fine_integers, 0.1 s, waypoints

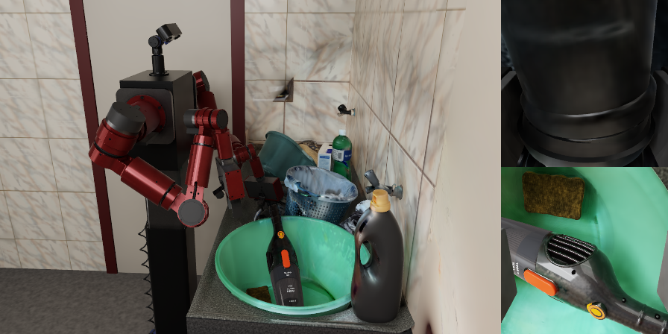R 327 -381 249, 14 3 -99, -36 93 -2, 54. L 412 53 42, 27 14 -95, -85 50 -17, 45. Camera 490 -1494 791, -10 93 -34, 99 10 0
32728,-38146,24897,-5487,29513,13,5436,41198,5289,4155,-14260,24407,-201,4499

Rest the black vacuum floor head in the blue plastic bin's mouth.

32776,-38183,24831,-5459,29548,-84,5448,41138,5258,4147,-14295,24365,-183,0
